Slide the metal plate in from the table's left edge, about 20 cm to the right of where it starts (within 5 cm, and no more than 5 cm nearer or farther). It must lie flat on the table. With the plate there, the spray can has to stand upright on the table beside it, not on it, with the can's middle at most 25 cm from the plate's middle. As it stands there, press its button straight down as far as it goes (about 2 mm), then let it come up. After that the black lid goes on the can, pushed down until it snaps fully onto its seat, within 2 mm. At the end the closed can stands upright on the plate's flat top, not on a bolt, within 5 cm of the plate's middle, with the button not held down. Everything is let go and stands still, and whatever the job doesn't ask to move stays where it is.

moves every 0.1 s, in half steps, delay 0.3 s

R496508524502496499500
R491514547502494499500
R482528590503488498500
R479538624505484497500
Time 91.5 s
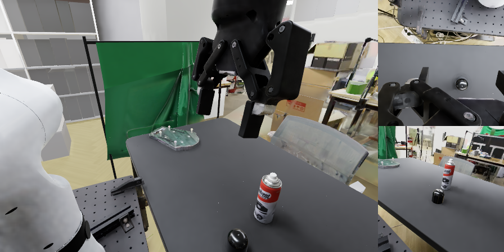C525 R508526301483597482457509590087e402453291

R475546648506480494500
R471550657506480494500
R468552661507480496500
R469552663509480495500
R471554662509480495500
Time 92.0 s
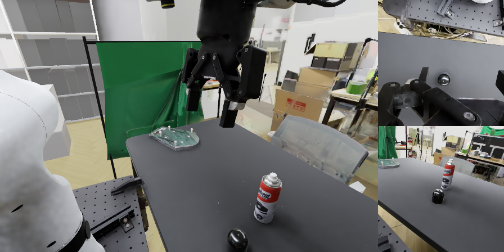C525 R504531319485597483448507585087e403452290

R474554663507480496500
R472554664508480498500
R473554665508480498500
R473552665508480498500
R475548669507482500500
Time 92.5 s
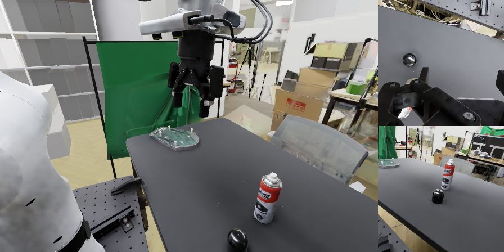C525 R499539346490598485437505577087e408451290

R475546671507482500500
R475548676507480500500
R474550679507480500500
R472550680508480502500
R472550680508480502500
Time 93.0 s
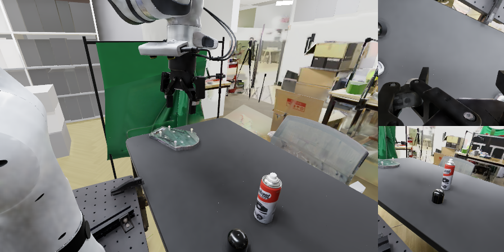C525 R492550377495599488425504566087e421446300

R476550678507480500500
R478552677506480499500
R479552678506480499500
R477554679506480499500
R478554681506480499500
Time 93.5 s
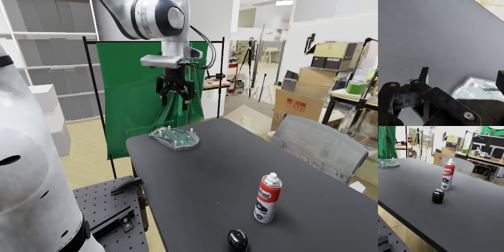C525 R487558405496600492417501556087e435445313

R476554682506480499500
R476556682507480500500
R479552671507482500500
R482548660506484499500
R488538631506488499500
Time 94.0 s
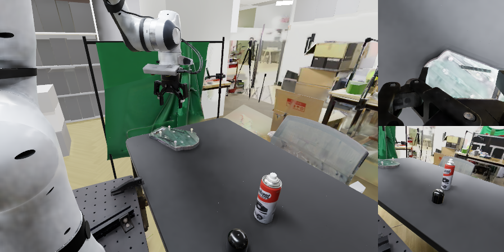C525 R481567434499600496409501542087e451452332

R493528605503492498500
R501516567
R506506538
R510498517
R510494505
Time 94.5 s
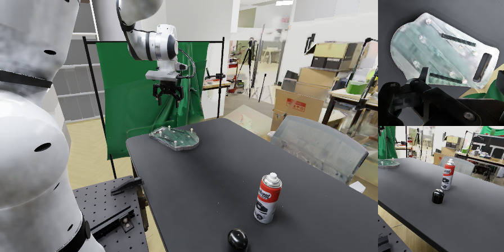C525 R476576461498600500405498531087e461465350

R508492502
R506494499
R504496500
hold
hold
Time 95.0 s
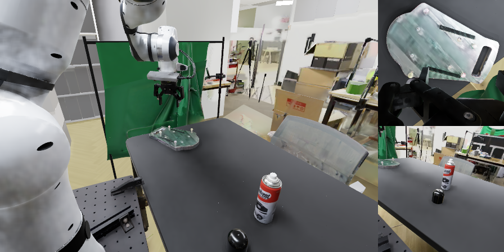C525 R476576464499600501405498531087e462467353

hold
hold
hold
hold
hold
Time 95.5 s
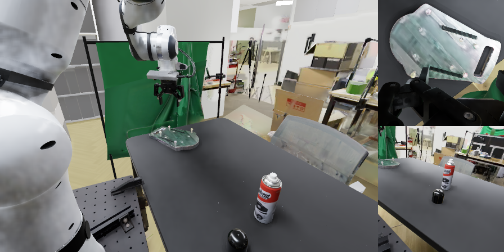C525 R477576464500600499405500531087e461468354

hold
R490512518503490501500
R482526536504482500500
R466548567507468500500
R454566595511456503500
R444582620514446503500
R441592635516440504500
R441594643516438504500
R443594646517440506500
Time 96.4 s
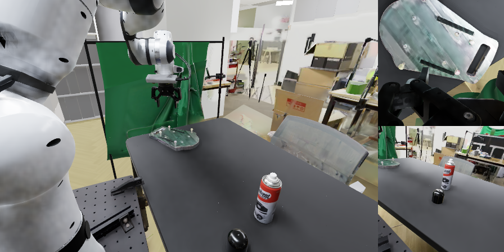C525 R472582471502600501402501518087e461474359

R453594628517448506500
R464594608515458505500
R483600573513472506500
R497604549510484505500
R506594529509492504500
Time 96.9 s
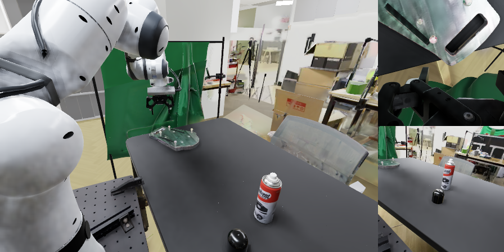C525 R461599491500600506401501483087e460494373

R510580520509494504500
R510562517510494501500
R508548516510494501500
R505526516507496500500
R503510517507496500500
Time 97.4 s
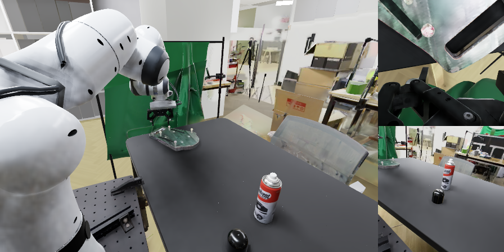C525 R459618495497600508403499476087e460509379

R504498519507496500500
R503494517507496500500
R505494516507496500500
R504498514507496500500
R503498510505496501500
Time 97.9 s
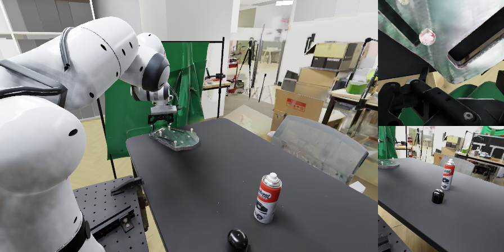C525 R459623495497600508403499476087e460513380

R501500506
hold
hold
hold
hold
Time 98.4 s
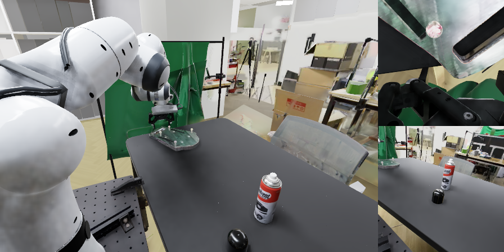C525 R460623497498599511403501474087e460513380

hold
R503500489
R507500477501502502500
R513500467
R513498455498504501500
